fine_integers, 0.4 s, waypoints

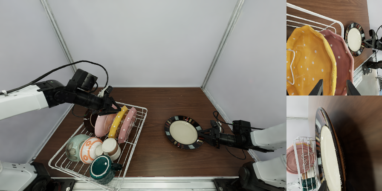R 230 -319 35, 47 79 -38, -13 -37 -92, 23. L 254 132 212, 24 -69 -69, -21 -73 66, 31. Camera -87 6 582, 77 0 -63, 0 -100 0
23048,-31910,3534,-19331,4566,-3974,2338,25368,13224,21204,23563,-1341,3848,3144

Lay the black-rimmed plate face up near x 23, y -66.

20175,-33907,2991,-19591,6101,-4480,2536,25566,12141,19754,23514,-1425,3840,3144
